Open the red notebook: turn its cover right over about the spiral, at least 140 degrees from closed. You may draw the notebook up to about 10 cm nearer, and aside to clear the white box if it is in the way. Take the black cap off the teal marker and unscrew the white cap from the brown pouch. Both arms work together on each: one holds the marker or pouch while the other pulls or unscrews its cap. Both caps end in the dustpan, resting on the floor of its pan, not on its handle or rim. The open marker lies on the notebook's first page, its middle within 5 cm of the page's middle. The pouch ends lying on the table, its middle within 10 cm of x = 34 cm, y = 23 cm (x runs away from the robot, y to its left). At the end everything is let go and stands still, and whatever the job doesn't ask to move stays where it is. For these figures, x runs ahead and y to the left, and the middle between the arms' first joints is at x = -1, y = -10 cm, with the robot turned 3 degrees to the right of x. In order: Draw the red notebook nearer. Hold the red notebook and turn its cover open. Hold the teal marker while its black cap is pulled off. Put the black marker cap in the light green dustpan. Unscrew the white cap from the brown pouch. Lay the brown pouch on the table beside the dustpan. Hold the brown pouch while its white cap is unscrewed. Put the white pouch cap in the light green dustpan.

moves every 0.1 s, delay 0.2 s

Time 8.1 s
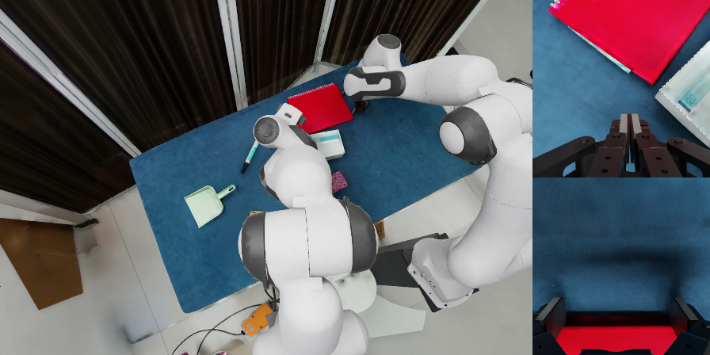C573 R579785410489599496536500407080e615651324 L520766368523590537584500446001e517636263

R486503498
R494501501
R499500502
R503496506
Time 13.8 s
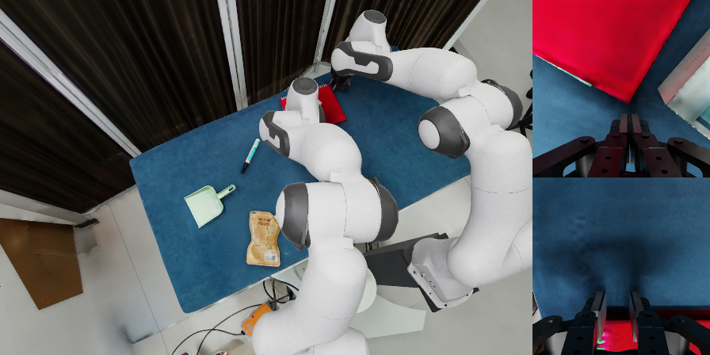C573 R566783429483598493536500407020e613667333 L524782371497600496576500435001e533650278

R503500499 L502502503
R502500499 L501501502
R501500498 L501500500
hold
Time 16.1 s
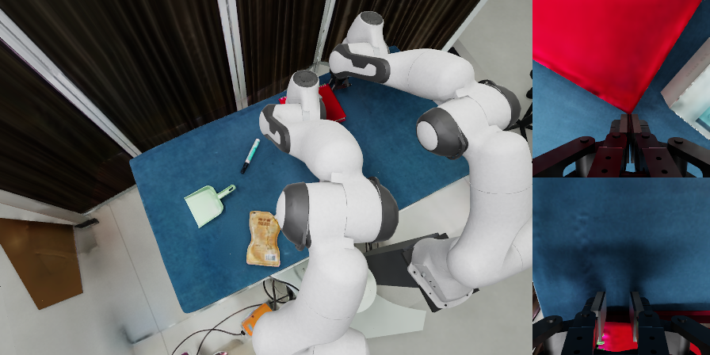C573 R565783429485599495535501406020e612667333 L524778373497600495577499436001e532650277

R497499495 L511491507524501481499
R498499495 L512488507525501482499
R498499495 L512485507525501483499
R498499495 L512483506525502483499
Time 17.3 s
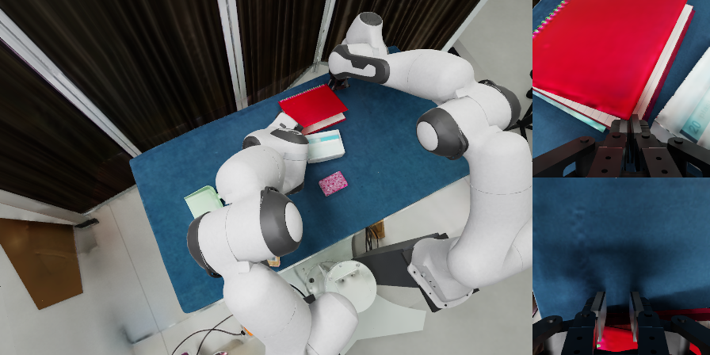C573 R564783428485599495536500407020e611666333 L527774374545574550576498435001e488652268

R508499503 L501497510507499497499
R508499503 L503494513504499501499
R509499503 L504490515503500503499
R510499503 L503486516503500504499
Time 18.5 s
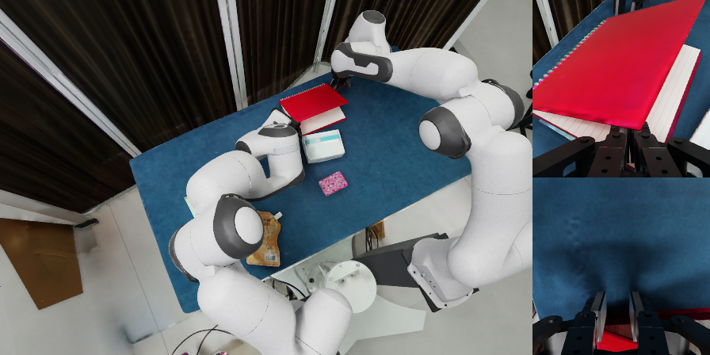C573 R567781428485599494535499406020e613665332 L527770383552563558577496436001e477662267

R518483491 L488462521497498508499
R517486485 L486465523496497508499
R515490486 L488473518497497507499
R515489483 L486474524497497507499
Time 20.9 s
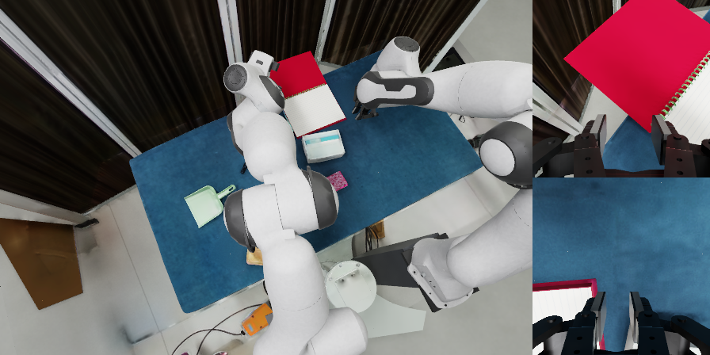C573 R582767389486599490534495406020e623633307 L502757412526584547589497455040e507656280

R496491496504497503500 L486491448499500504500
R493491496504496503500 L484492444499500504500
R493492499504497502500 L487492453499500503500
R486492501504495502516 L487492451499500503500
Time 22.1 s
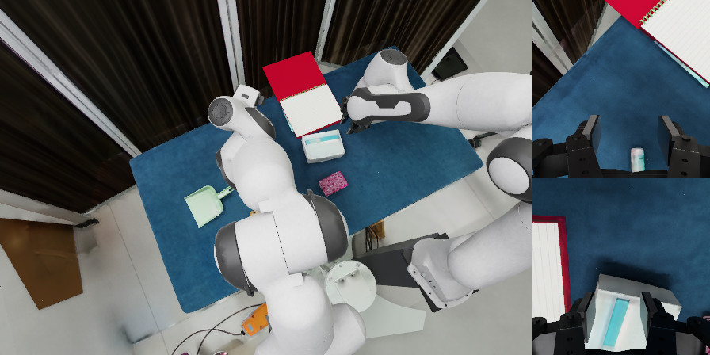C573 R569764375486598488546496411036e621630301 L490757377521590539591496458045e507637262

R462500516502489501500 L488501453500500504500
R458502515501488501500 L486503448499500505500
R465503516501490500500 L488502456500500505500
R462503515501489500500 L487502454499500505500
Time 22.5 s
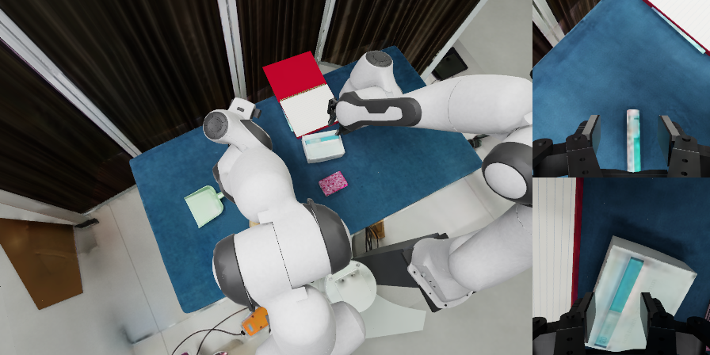C573 R558763373485598489554499416036e618631301 L486759366520591536591496459045e507634258

R461503515501488500500 L487503453499500505500
R456502514500487501500 L485505448499500505500
R463502516500490501500 L487503456500501504500
R460502516501489501500 L487502457500501504500
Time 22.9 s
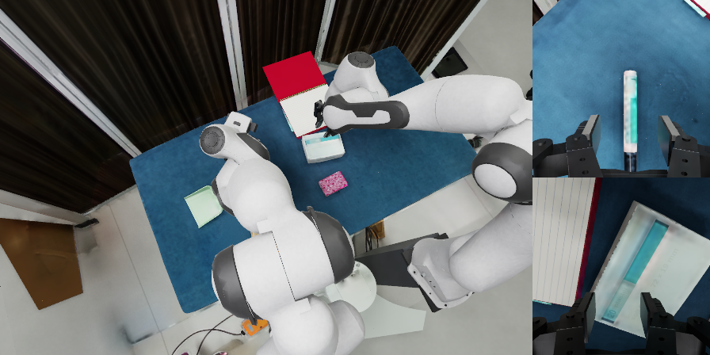C573 R547763371486598487562498421036e615633303 L483762355518592534592496461045e507631254

R458503516501488501500 L487502459500501505500
R454504514501487501500 L487502458499500505500
R449505513500487501500 L489502463500500505500
R447507513500486501500 L491500468500501504500
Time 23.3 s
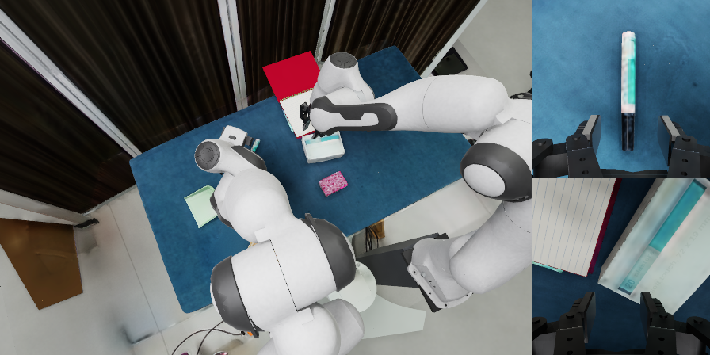C573 R538763370487598486568499427036e611636304 L480764346518593532592496461045e507630251

R450508514500487501500 L493498474501501504500
R450510515501487501500 L495496480501501504500
R450511516501487501500 L496495485501501504500
R453511516501487501500 L497495489501501504500
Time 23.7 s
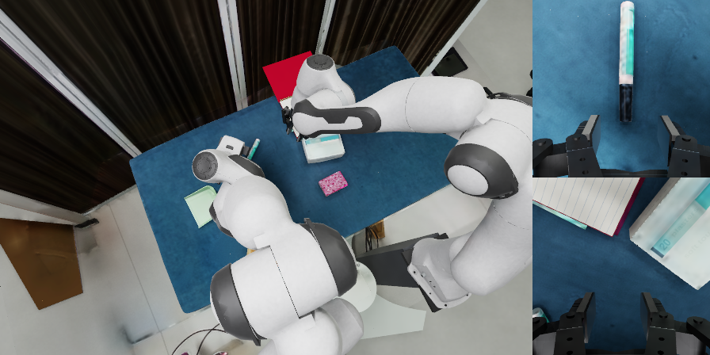C573 R523763366488598484577498436036e605641307 L477766338516594530592496462045e507629248

R451511516501487501500 L497495490502501504500
R452511516501487501500 L497495491502501504500
R454511516501488501500 L497496491501501504500
R465509518501491501500 L499496491501501503500
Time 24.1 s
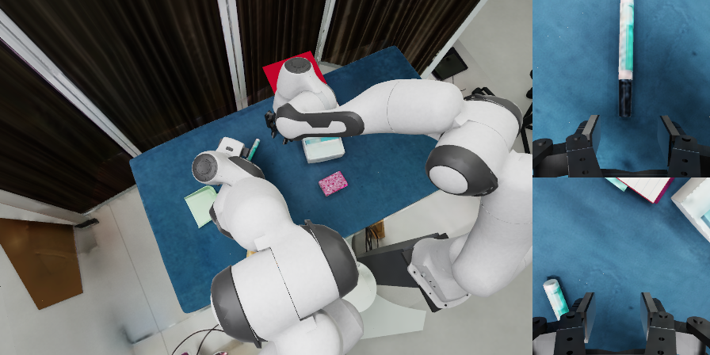C573 R512765364490598482583499444036e599646310 L477766337516594530592496462045e508628248

R470509519500492501500 L500496494
R475508519501493501500 L501497497
R476507520501493501500
R478506519501494501500
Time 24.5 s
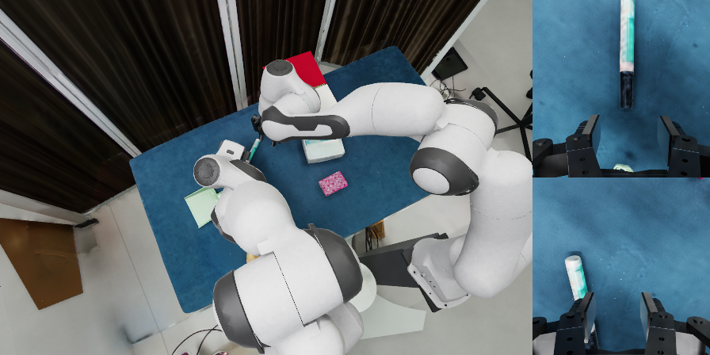C573 R501767363491598481588498452036e593653312 L476765335513594531592500461045e509627246

R479506518501494501500 L500501502
R483506518501495501500 L500502502
R484506518501495501500 L499502502
R485505517501496501500 L499502502
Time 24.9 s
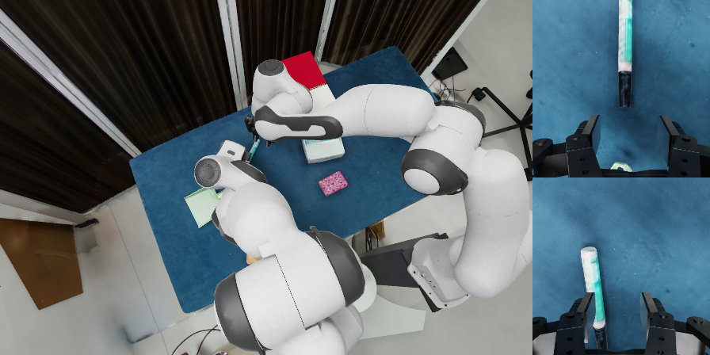C573 R496768363492598480589498455036e591657313 L477765334513594531592500461045e509627245

R485505517501496501500 L499502502
R486505517502496501500 L499502502
R489504517502496501500 L500502502
R492504518502497501500 L500502502
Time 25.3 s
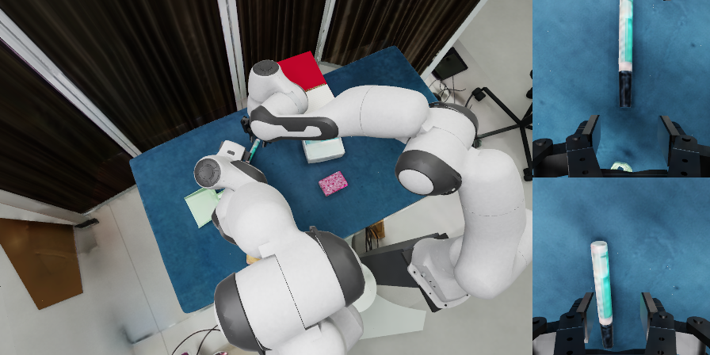C573 R493768362492598480591498458036e589660313 L477765334513594531592500461045e509627245

R494504518501497501500 L500502502
R496503518 L500502502
R496503518 L499502502
R496502518 L499501502
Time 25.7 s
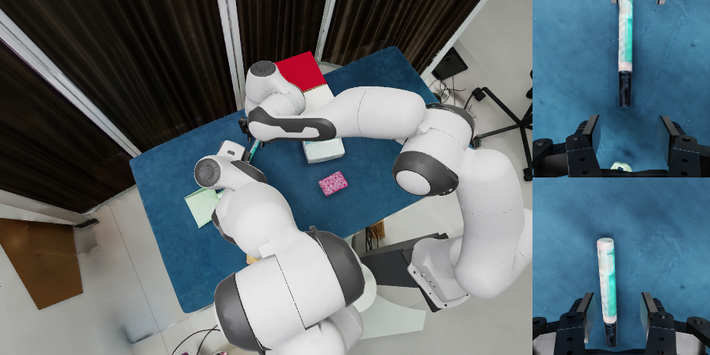C573 R491769362493598480591498459036e588661313 L477765334513594531592500461045e509627245

R495499516 L499501502
R495496512
R496494506
R497494501
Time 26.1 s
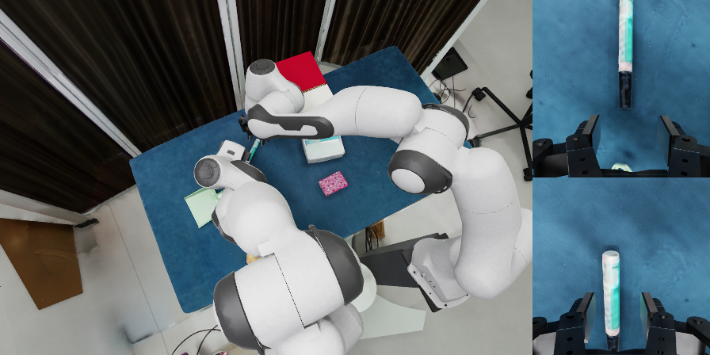C573 R491771366493598480592499461036e587664315 L477765335513594531592500461045e509627246

R499496498
R500498497
R501500496
R501500497
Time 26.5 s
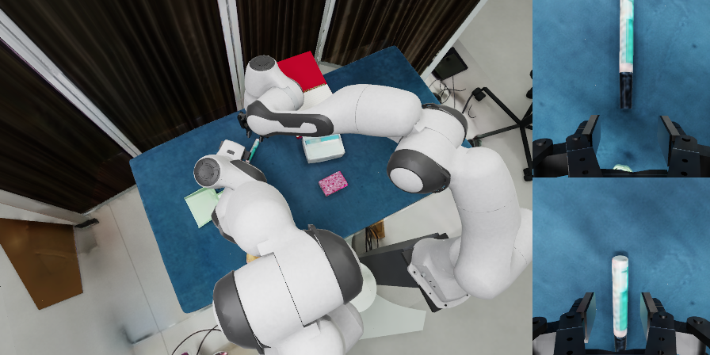C573 R490769368492598480592500461036e587665315 L477765335513594531592500461045e509627246

R502500497
R502500498
R502500498
R502500499
R503500499
R502500499
R502499499
R502499500
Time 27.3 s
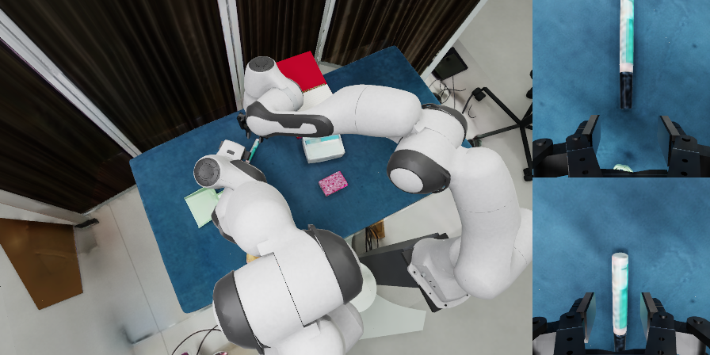C573 R490770367492598480592500461036e587665315 L477765335513594531592500461045e509627246

R501498500
R501498500
R501498501
hold
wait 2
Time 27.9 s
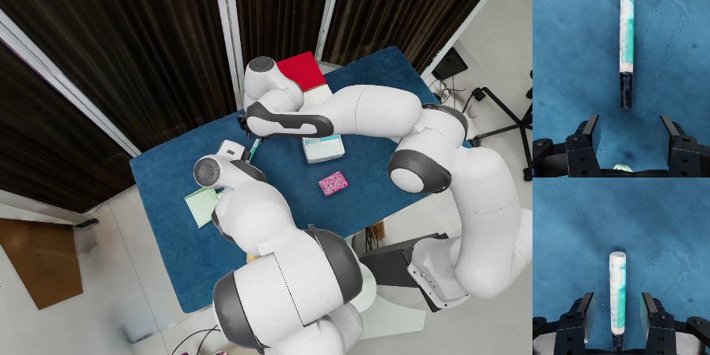C573 R490769366492598480592499461036e587665315 L477765335513594531592500461045e509627246

hold
hold
hold
hold
hold
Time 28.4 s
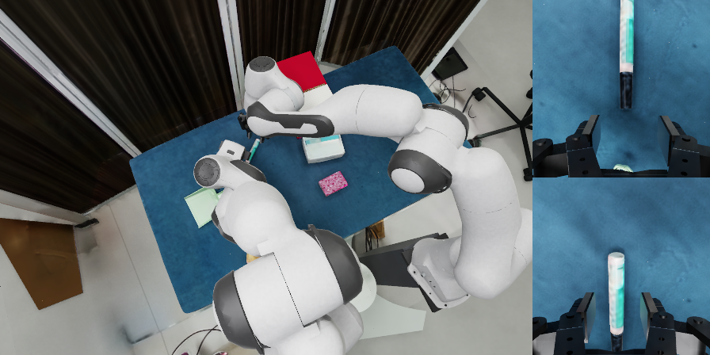C573 R491769367492598480592499461036e587664315 L477765335513594531592500461045e509627246

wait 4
R499506499
R499511499
R499521499
R498530500
R497534501
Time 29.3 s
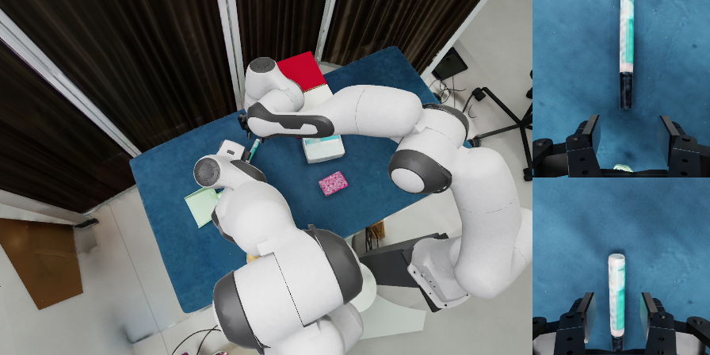C573 R491770367492598481592500461036e587665315 L477765335513594531592500461045e509627246

R496534501
R496527502
R495520503
R494512503
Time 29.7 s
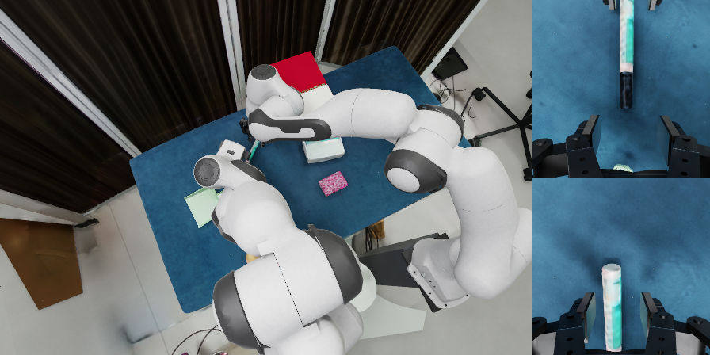C573 R491778366492598480592499460036e586667316 L477765335513594531592500461045e509627246

R494507504
R494504504
R494504504
R494504504
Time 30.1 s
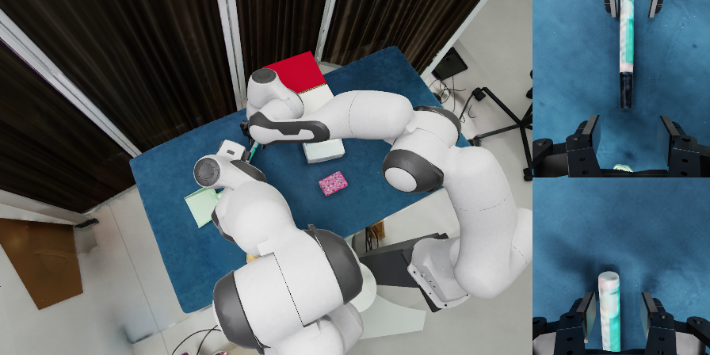C573 R492781366492598480592499460036e586669316 L477765335513594531592500461045e509627246

R495504503
R496503502501499500464
R498502501501499500464
R499500500501500500468
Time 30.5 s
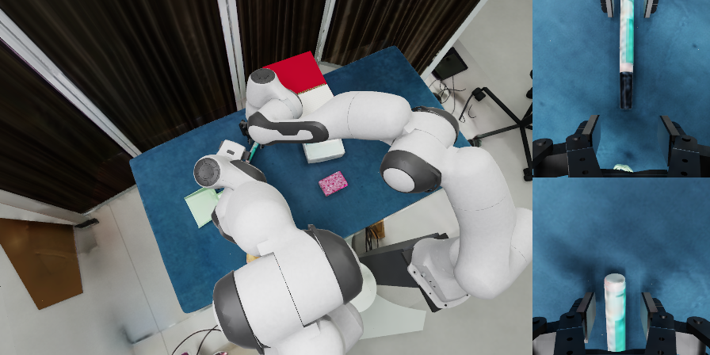C573 R490782366492598481592500460034e585670316 L477765335513594531592500461045e509627246

R500499500500500500478
R501499500500500500485
R501499500500500500485
R501499500500500500485
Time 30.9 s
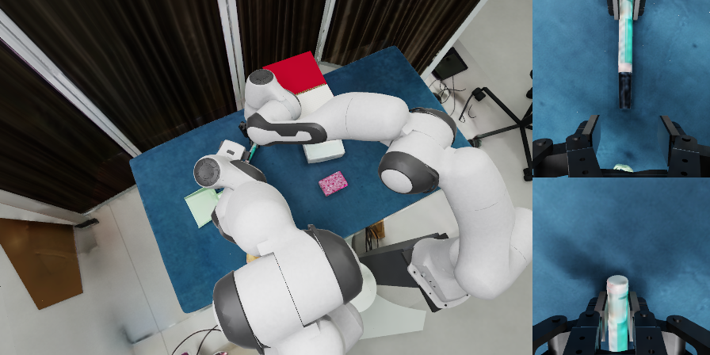C573 R490782367492598481592500460015e584671316 L477765335513594531592500461045e509627246

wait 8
R501496499
R501494499
R501486499 L501499502
R501478499 L503499505
R502470498 L505500510
R503467497 L507500514
R505468495 L508500517
R506472493 L507500519
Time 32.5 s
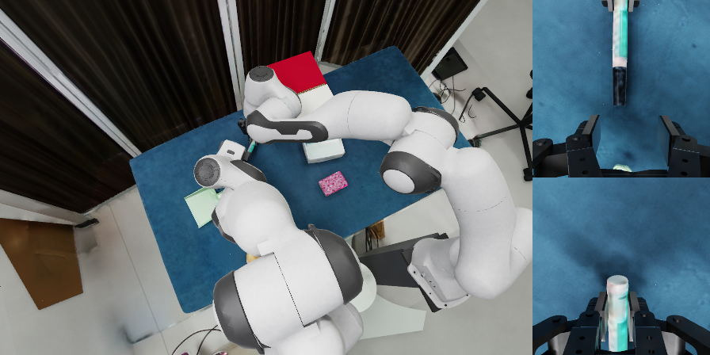C573 R489778368491598483592502460015e585669316 L477765335513594531592500461045e509627246

R507477492497500498490 L506501519
R507482492497501498490 L505503518
R507486491497501498490 L503505517
R507487491497501498490 L503506516
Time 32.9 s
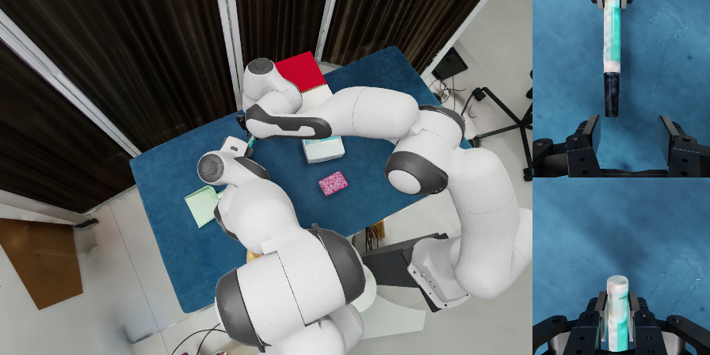C573 R488770369491598484592502461015e586666315 L479764338513594532592500460045e510627246

R507487491497501498490 L502507516
R506487491497501499490 L502508516
R506488492497501499490 L501508515
R506491491497501499490 L500508513
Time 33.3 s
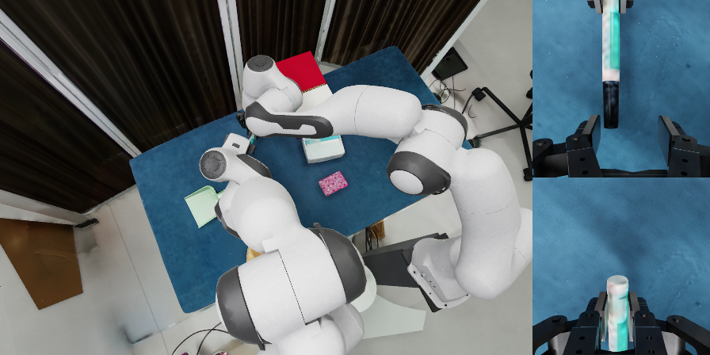C573 R489767369491598484592502461015e586664314 L480763340513594532592500460045e510627247

R507493491497501498490 L499508511
R507495491496501498490 L499507510
R507496491496501498490 L499507510
R506496491497502499490 L499506509
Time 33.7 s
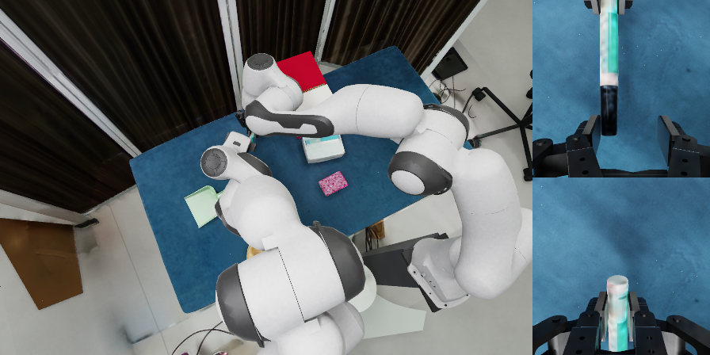C573 R488766369491598484592502462015e587663314 L481764341514594532592500460045e510628248

R505495492497502499490 L499505506
R505495492497502499490 L499503503
R504496493
R503498495
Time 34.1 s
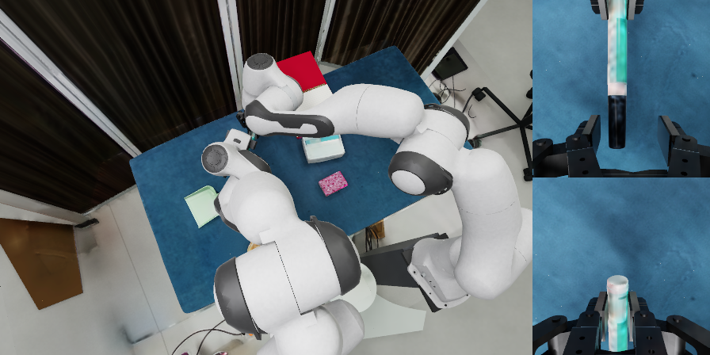C573 R489765368492598483592501461015e587663314 L481765344513594531592500461045e509629250

R502500497 L500498499
L501498499
L501498499
L501498498
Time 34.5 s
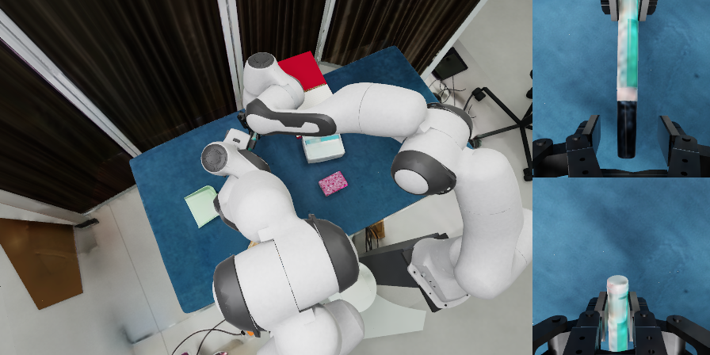C573 R490764366492598481592499460015e588662314 L480766344513594531592500461045e508630251

R498500501 L501498498
R498500501 L501498498
R498500501 L501498498
R498500502 L501498498
R498500502 L501498498
R498500502 L501498498
R498500502 L501497498500500500460
R498500502 L501495498500500500460
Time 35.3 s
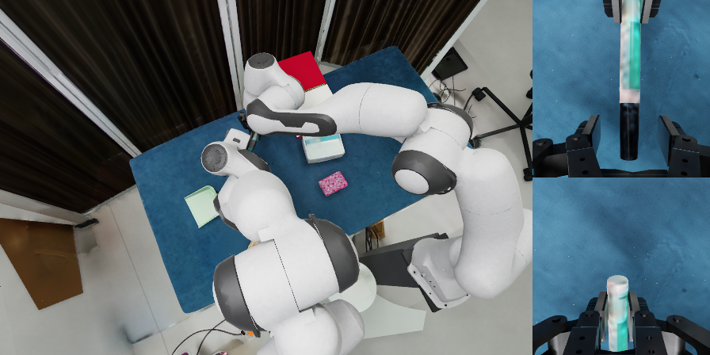C573 R491765366493598481592499460015e588662314 L480766344513594531592500461045e508629251

R498500502 L501496498500500500460
R498500502 L501498497500500500466
R498500502 L501499497499500499475
L501500497499500499483
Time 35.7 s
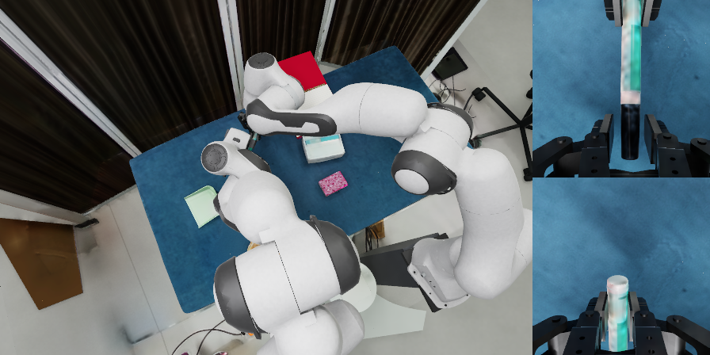C573 R490765366493598481592499460015e588662314 L480764344513594532592501461021e509629250

L501501497499500499485
L501501497499500499485
R499500503 L501501496499500499485
R500500504 L500501494
R502500508 L498501490
R504501512 L497501486
R507501517 L494501481
R510501523 L492502475
R520501532 L486503468499499499490
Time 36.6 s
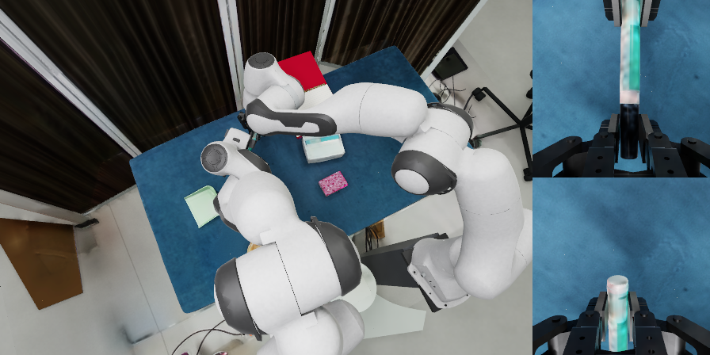C573 R490764366492598481592499460015e588662314 L480764344513594532592501461015e509629249

R529502540501502500490 L480504461
R541503549501504500490 L474506454499497499490
R546504544500504500490 L471506458500495499490
R539504531 L476504469501496499490
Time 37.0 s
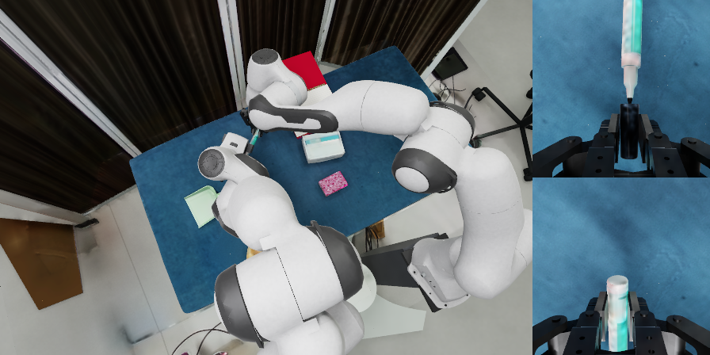C573 R494764371491598481591500458015e589662315 L477764338512594531593500462015e509628247

R538504521500502500490 L479501477502497499490
R538505515500502499490 L480500480502497500490
R541504514500502499490 L479500480502496500490
R545503515500502499490 L477500478502496500490
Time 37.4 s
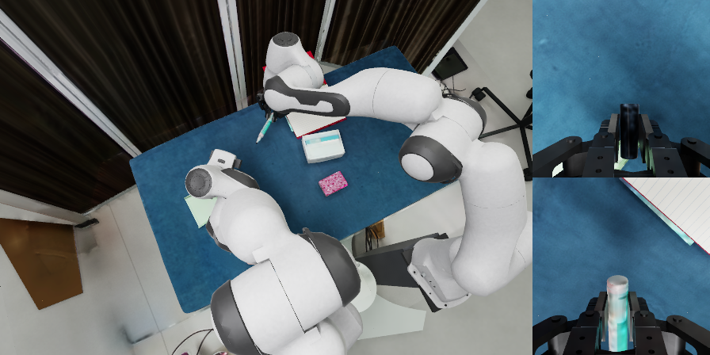C573 R505765385490598482588500452015e594662320 L470766327511595530595499468015e508626244

R548502517500503500490 L475501476502496500490
R548501517499503500490 L475501476502496500490
R549501517499503500490 L475501476502496500490
R548502516499503500490 L476501477502496500490
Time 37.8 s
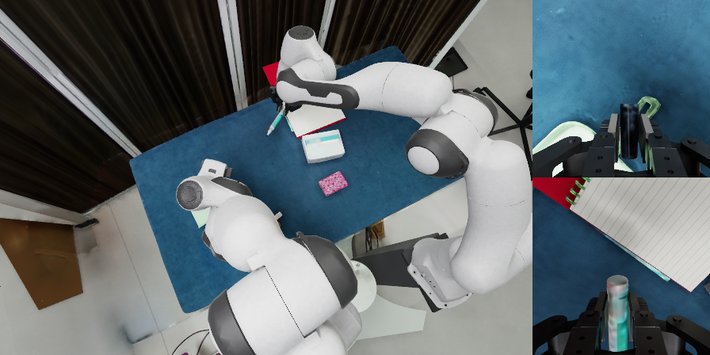C573 R516766392489598483585500448015e599660322 L463767320509595531596499473015e507626242

R547502516500503500490 L476501478502496500490
R546502515500503500490 L478501480503497500490
R545502515500502500490 L480500482503497500490
R543502514500502500490 L483500485502498500490
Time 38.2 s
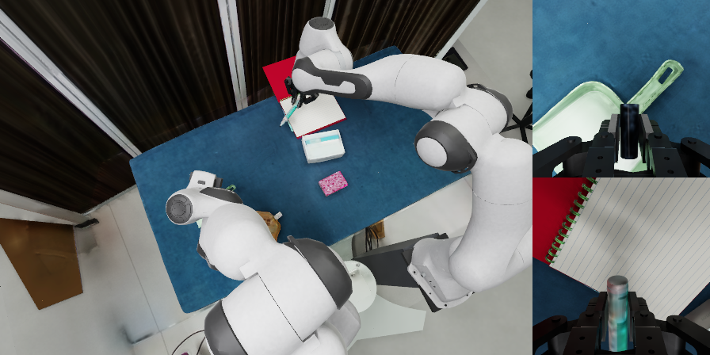C573 R529767401488598483582500443015e604658324 L456768312507595531598499478015e505626240

R533501508 L488499490
R528501505499501500490 L491499494502499500490
R523501502 L493499496
R521501501499500500490 L494499497
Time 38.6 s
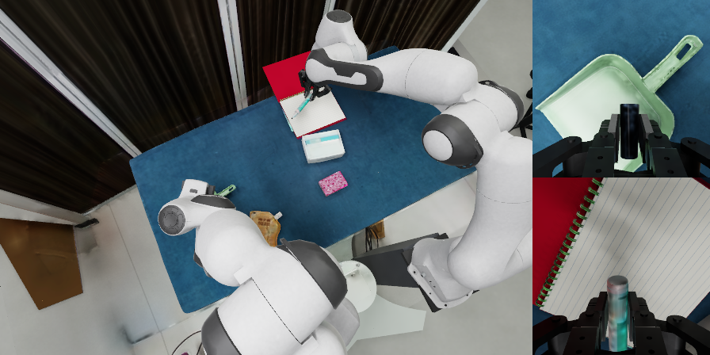C573 R540767408488598484579500439015e608657326 L451769307506595531598500482015e504626239

R520501500 L495499498
R519501499 L495498498
R516501498499499500490 L496498499
R515501497 L496498500
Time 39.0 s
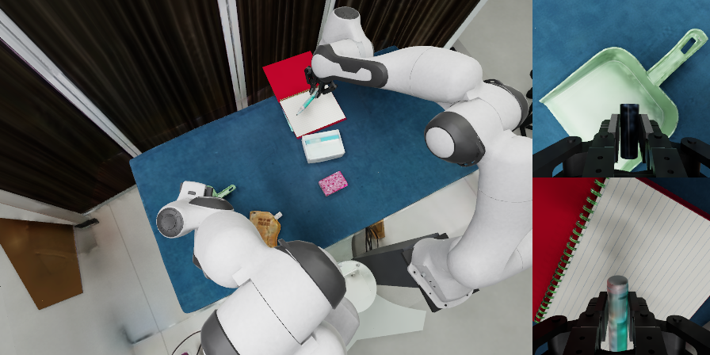C573 R545767411487598485578500437015e610657327 L450769305506595531599500483015e504626238

R514502496 L497498501
R514502496499499500490 L497498501
R514502497 L498498501
R512501496 L497498501
